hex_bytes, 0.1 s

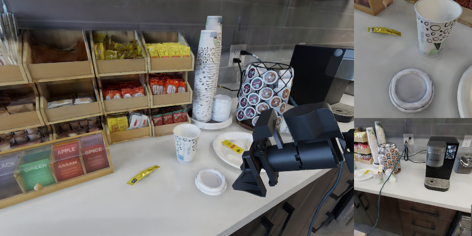R 172 338 328, -71 55 45, 53 -1 85, 72. Camera 400, 1 46 89, 100 -2 0

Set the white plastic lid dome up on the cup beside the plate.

7FB7FF80080080080000E
